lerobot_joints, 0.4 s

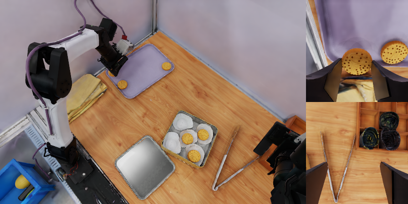R joints 20 100 99 -37 21 1, 468 -196 273, 82 -7 -57, 5 -98 19, 86. L joints 27 121 94 -50 9 30, 383 495 49, 27 -4 -96, -6 -100 2, 48. Camera 156 2 764, 31 30 -90, 71 -71 0
{"right_j1.pos": 20.0, "right_j2.pos": 99.8, "right_j3.pos": 99.5, "right_j4.pos": -36.7, "right_j5.pos": 20.6, "right_j6.pos": 1.2, "right_grip.pos": 100, "left_j1.pos": 27.1, "left_j2.pos": 120.9, "left_j3.pos": 94.1, "left_j4.pos": -50.1, "left_j5.pos": 8.9, "left_j6.pos": 30.1, "left_grip.pos": 55}

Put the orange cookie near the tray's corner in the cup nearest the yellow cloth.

{"right_j1.pos": 20.0, "right_j2.pos": 99.8, "right_j3.pos": 99.5, "right_j4.pos": -36.7, "right_j5.pos": 20.6, "right_j6.pos": 1.2, "right_grip.pos": 100, "left_j1.pos": 16.1, "left_j2.pos": 108.3, "left_j3.pos": 91.1, "left_j4.pos": -60.0, "left_j5.pos": 10.5, "left_j6.pos": 34.0, "left_grip.pos": 42}
